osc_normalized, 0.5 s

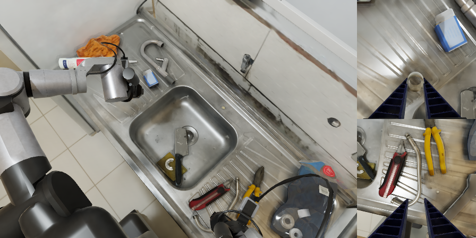R 287 -95 113, 25 12 -96, 22 -97 -6, 31. L 347 488 49, 22 26 -94, 77 -64 1, 29. Camera 197 30 925, 24 27 -93, 75 -67 0

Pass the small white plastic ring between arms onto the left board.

[-0.029, -0.014, -0.070, -0.049, -0.003, -0.008, 0.41, 0.001, 0.008, -0.124, 0.000, 0.000, 0.000, 0.54]
